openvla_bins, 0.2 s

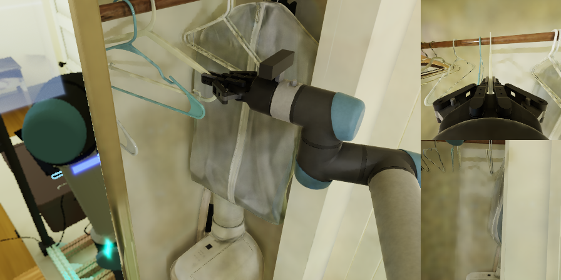R 3 -130 702, -82 -33 47, 58 -46 68, 9. Camera 1202, 0 -83 -56

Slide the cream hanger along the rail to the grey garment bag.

151 116 143 128 149 142 0
